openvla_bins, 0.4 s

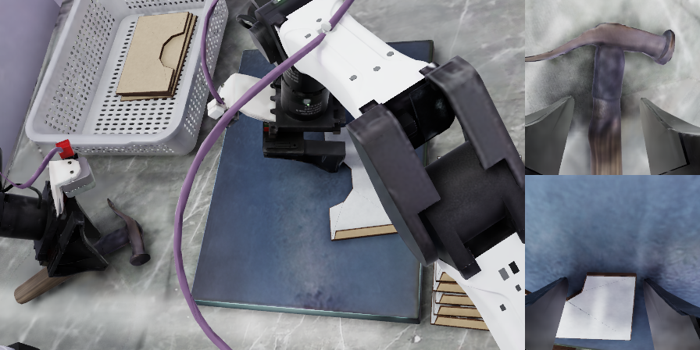R 87 -45 796, 0 50 87, 1 -87 50, 71. L -244 102 854, 80 17 58, 39 60 -70, 62. Camera 717, -30 -45 -84

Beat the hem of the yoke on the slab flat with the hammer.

128 128 128 128 128 128 215 130 130 132 128 128 128 63
